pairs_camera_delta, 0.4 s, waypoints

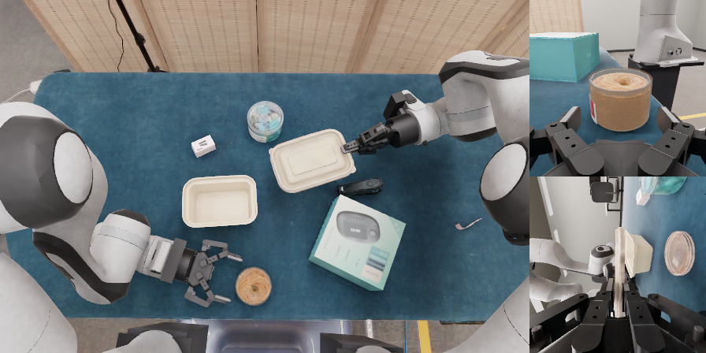R 202 -67 786, -95 32 0, 11 34 94, 8. L -73 244 779, 94 32 11, -27 90 -34, 85. Camera 845, 0 -36 -93

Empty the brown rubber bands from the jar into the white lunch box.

R: position x=+0 y=+0 z=+0 grip=-8 | L: position x=+40 y=+14 z=+5 rotation rx=+0.2 ry=-1.0 rz=+1.3 grip=-1
